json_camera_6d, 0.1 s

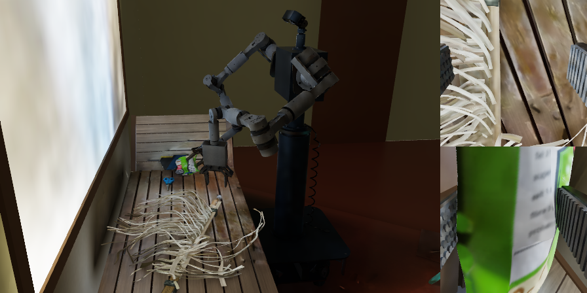R -158 91 2127, -80 60 -1, -53 -71 -46, 53. L -14 158 1640, 4 87 49, 97 9 -23, 71. Camera 909, 0 -94 -34
{"right": {"position": [-0.158, 0.091, 2.127], "rotation": [0.286, 0.358, -0.889, -0.530, -0.714, -0.458], "gripper": 0.053}, "left": {"position": [-0.014, 0.158, 1.640], "rotation": [0.240, -0.488, 0.839, 0.970, 0.086, -0.227], "gripper": 0.071}}

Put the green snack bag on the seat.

{"right": {"position": [-0.088, 0.137, 2.055], "rotation": [0.336, 0.274, -0.901, -0.552, -0.718, -0.425], "gripper": 0.051}, "left": {"position": [-0.014, 0.158, 1.639], "rotation": [0.239, -0.488, 0.840, 0.970, 0.086, -0.226], "gripper": 0.070}}
